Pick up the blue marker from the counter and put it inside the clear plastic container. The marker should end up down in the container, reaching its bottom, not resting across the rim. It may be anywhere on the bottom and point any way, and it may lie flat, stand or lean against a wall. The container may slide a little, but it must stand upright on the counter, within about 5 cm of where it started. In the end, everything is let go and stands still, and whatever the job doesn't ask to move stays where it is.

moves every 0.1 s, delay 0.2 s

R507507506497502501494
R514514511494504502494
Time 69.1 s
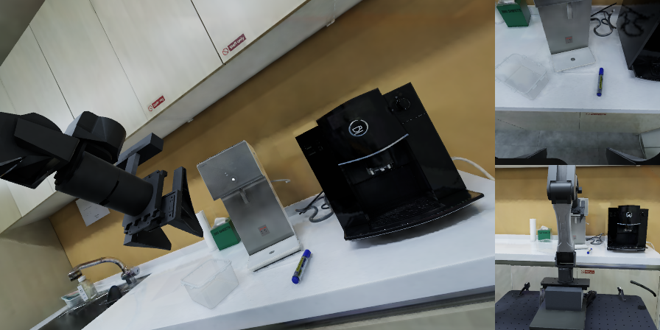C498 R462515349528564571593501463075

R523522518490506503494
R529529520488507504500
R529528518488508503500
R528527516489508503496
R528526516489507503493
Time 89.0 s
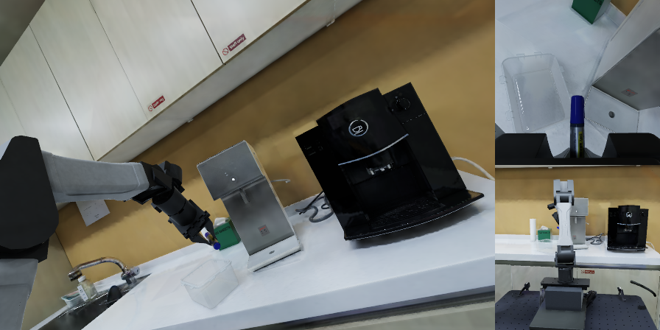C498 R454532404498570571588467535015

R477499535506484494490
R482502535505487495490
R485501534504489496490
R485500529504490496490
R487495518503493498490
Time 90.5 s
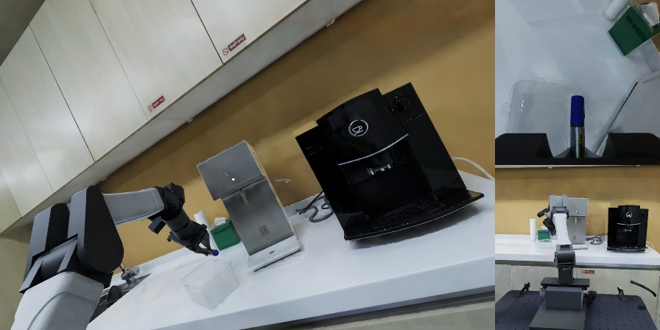C498 R444543426486571569573460555015

R494490505504498500490
R495489505504498500490
R495489505504498500490
R495489505504498500490
R495489505504499500490
R496489505504499499490
R497489505504499499490
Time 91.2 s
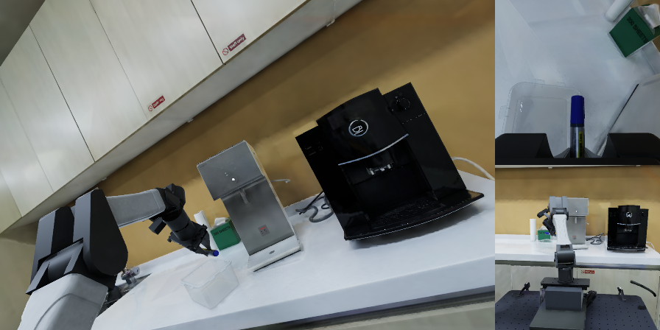C498 R443543427485571569573460556015

R499490504504500500490
R502491503
R502492502
R502494500
R502495498
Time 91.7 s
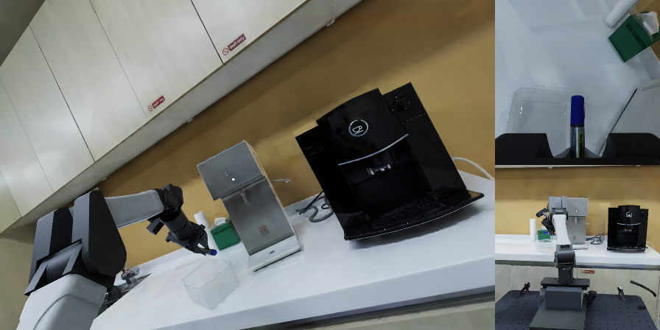C498 R442542428485569571572458556015

R502496498
R502496498
R501496498
R500497498
R500498498
hold
R500502499
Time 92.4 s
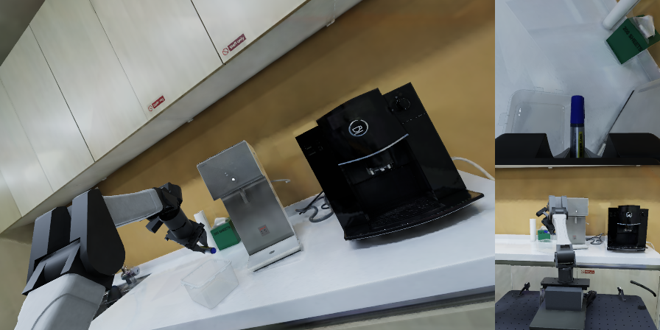C498 R442541428485568572572458555015

R500503500
R500503500
R500502500
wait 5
R499512501498500500490
R498523502496500500490
R497538503494500501490
R498551504492501501490
R498551504492501501490
R497553502491500501490
R497545501493500501490
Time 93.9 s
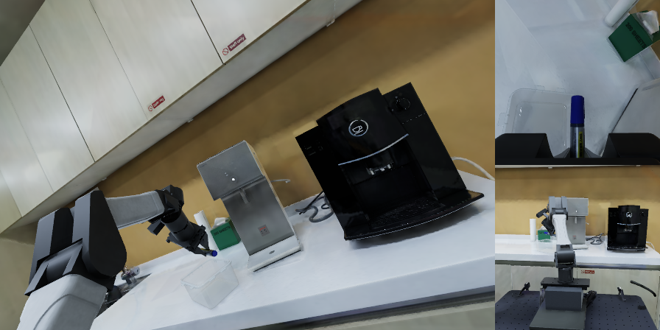C498 R442545428484570570573460556015

R497538501494500501490
R497533502495500500490
R497533501495500500490
R497532501496500500490
R496529501496500500490
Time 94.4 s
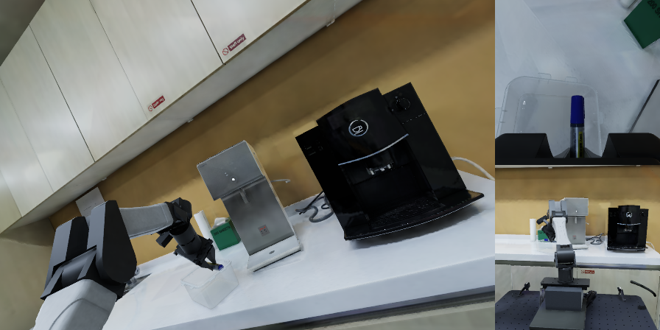C498 R442557428484574565573465558015

R497527502497500500490
R496528501496499500490
R496530500495499500490
R496531499495499500490
R497527499496499500490
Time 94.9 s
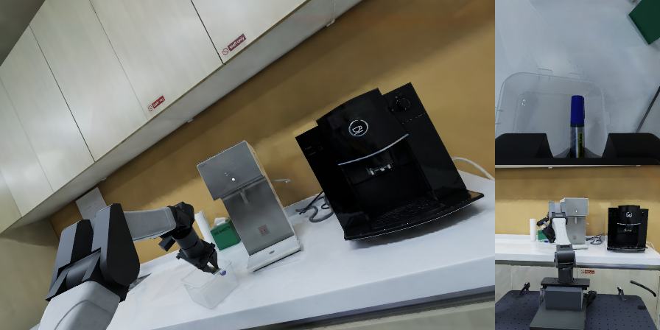C498 R442560428484575564574466558015

R496522500497499500490
R496520500
R496519500
R496520500497499500490
R496520500497499500490
R497519500
R497517500
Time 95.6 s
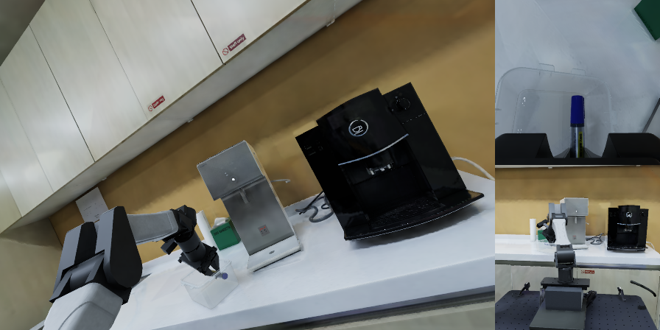C498 R442563428484576563574467559015

R497510500
R498500501
R499494502
R500493502
R501493502
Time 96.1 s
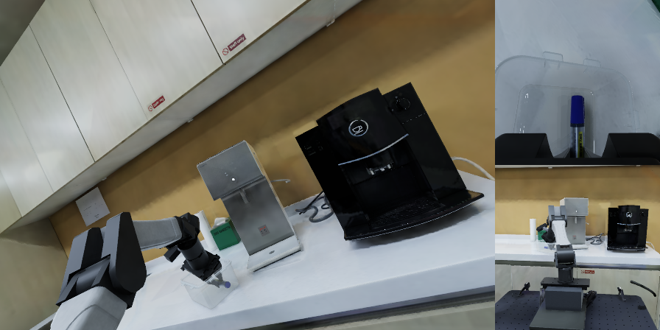C498 R441570427483579559574470561015

R501493502
R501493502
R501494502
R501495501
R501496501
R501497500
R501497500
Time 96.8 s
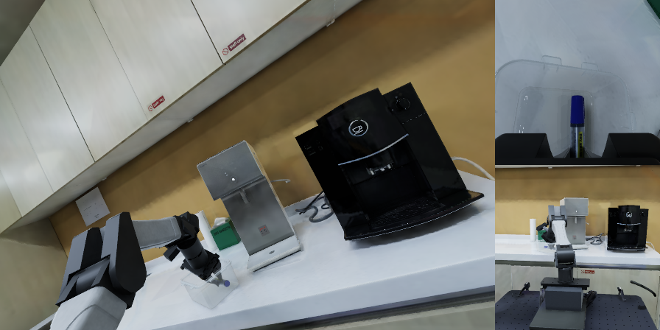C498 R440569427483578560573469560015

R501497500500500500520
R501497500500500500520
R501497500500500500519
R501500498
R501490498501501500500
R501477500503501499500
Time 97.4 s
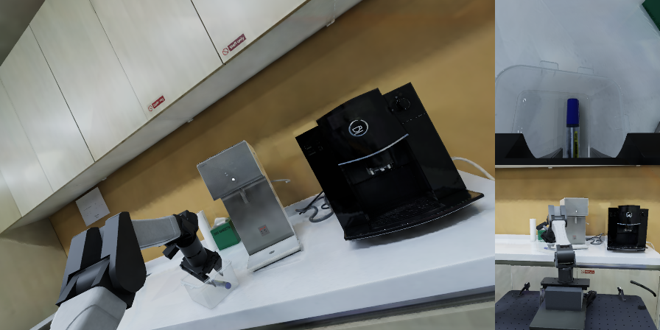C498 R440567428483577561573468560034

R500456501507500499500
R501437502511500499500
R501424501513501499500
R501422500514501499500
R500431490511501499500
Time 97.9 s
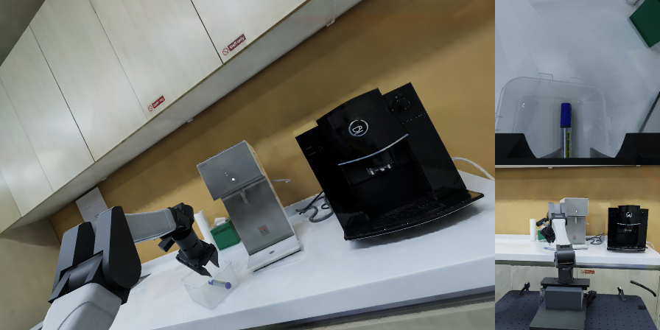C498 R441556429483573566573464558034

R499443482509501499500
R499467479504501499500
R500485483
R500497490
R500507491
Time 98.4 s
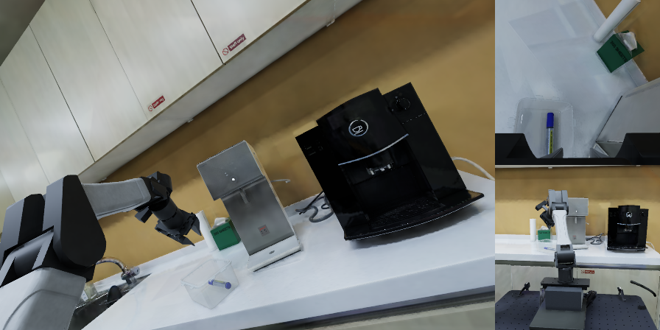C498 R440527425484561577573454551034

R500508490
R500503490
R500495491
R500492494
R501493497
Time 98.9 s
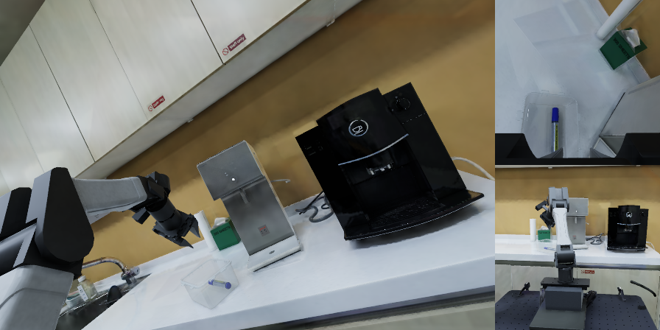C498 R440530422484564575573456553034

R501497498
R501502499
R501504498
R501503498
R501503498
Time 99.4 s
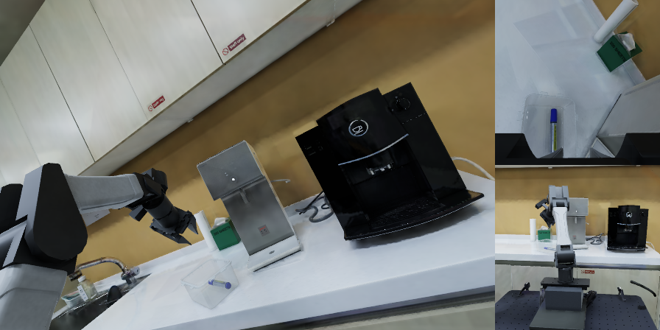C498 R440527421484562577573455552034

hold
R500497500
R500497500
R500497500
hold
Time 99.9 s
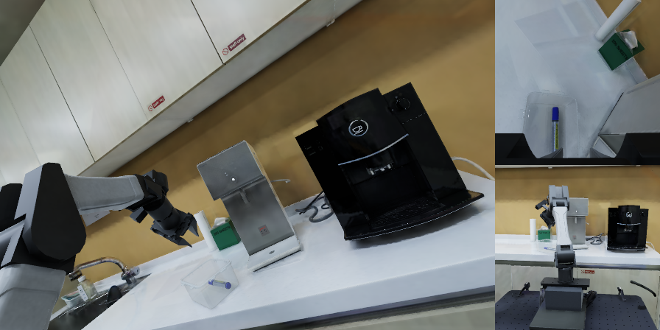C498 R440529420484563576573455552034

hold
hold
R499502500
R499502500
R499502500
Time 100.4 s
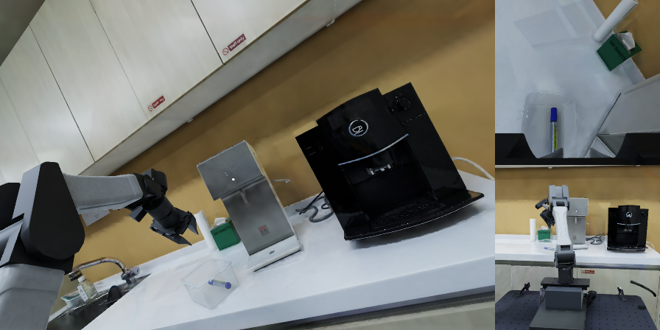C498 R440528420485562577573454551034

hold
hold
hold
hold
hold
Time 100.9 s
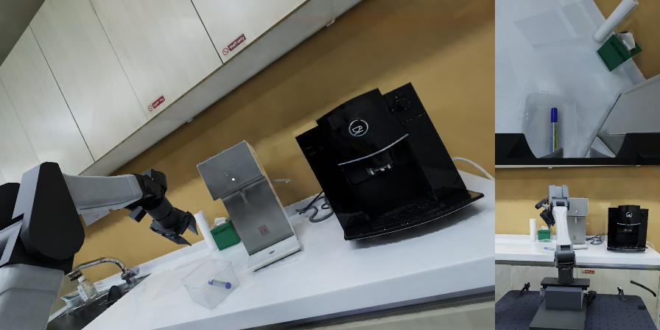C498 R440528420485562577573454551034

hold
hold
hold
hold
hold
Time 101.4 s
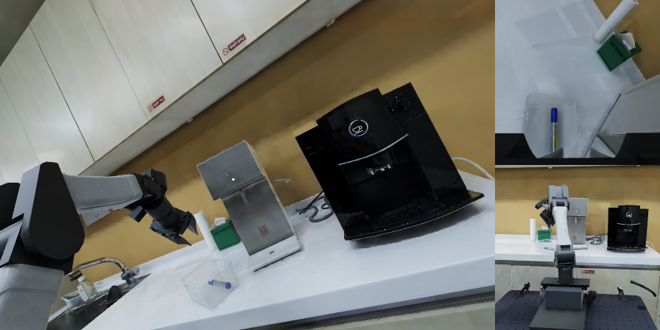C498 R440528420485562577573454551034

done
